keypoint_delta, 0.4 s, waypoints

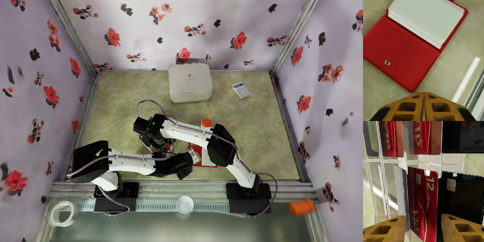R -86 877 394, 5 97 24, 69 -21 70, 32. L 33 920 289, 50 81 31, 50 2 -86, 0. Camera 977, 0 87 50, 100 0 0

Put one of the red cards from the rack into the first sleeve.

R498505501509497506492502490 L499500500502500500502500500
